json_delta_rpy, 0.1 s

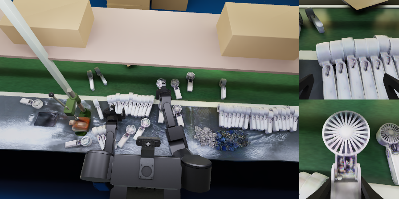R 587 -81 120, 69 9 -72, 12 -99 -1, 37. L 443 239 101, 92 4 -39, 4 -100 -1, 99. Camera -92 -1 1268, 47 1 -88, 5 -100 2

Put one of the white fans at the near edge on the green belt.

{"right": {"position": {"x": 13.4, "y": -1.4, "z": -1.6}, "rotation": {"roll": -0.4, "pitch": 0.6, "yaw": -0.3}, "grip": 0.00}}
